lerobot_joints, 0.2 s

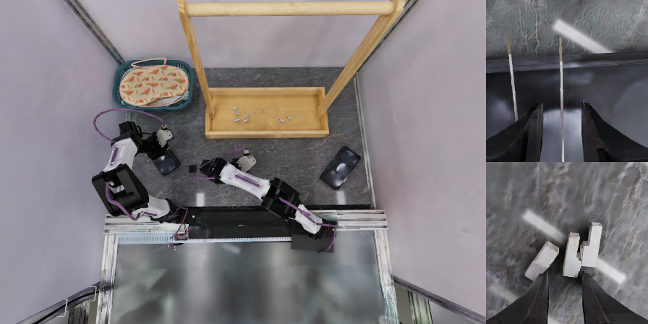R joints 66 134 107 -77 28 117, 204 51 17, 34 -36 -87, -72 -69 1, 21. L joints 29 97 56 -43 29 78, 280 400 25, 30 -39 -87, -78 -63 2, 24. Camera 47 10 1004, 21 2 -98, 9 -100 0
{"right_j1.pos": 66.4, "right_j2.pos": 133.6, "right_j3.pos": 106.8, "right_j4.pos": -76.9, "right_j5.pos": 27.8, "right_j6.pos": 117.0, "right_grip.pos": 24, "left_j1.pos": 28.7, "left_j2.pos": 96.8, "left_j3.pos": 55.5, "left_j4.pos": -43.3, "left_j5.pos": 28.7, "left_j6.pos": 78.2, "left_grip.pos": 28}

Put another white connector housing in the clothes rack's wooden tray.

{"right_j1.pos": 65.1, "right_j2.pos": 131.2, "right_j3.pos": 103.0, "right_j4.pos": -74.9, "right_j5.pos": 27.9, "right_j6.pos": 114.7, "right_grip.pos": 24, "left_j1.pos": 28.7, "left_j2.pos": 96.8, "left_j3.pos": 55.5, "left_j4.pos": -43.3, "left_j5.pos": 28.7, "left_j6.pos": 78.2, "left_grip.pos": 29}
